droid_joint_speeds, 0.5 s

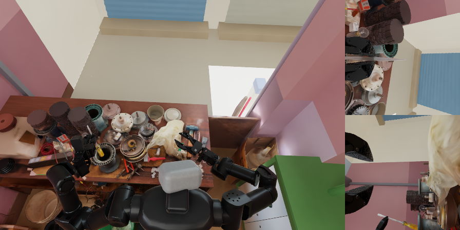R joints -53 -58 91 -108 125 31 -1, 455 -5 271, 50 86 8, -87 50 0, 50. L joints 11 42 70 -134 114 85 50, 382 501 388, 88 20 -43, 21 -98 -1, 9. Camera -93 25 1377, 54 1 -84, 4 -100 2

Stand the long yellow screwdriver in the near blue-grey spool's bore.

[0.00, 0.00, 0.00, 0.00, 0.00, 0.00, 0.00, 0.45, 0.25, -0.29, -0.40, -0.11, -1.13, -0.29, -0.72, 1.00]
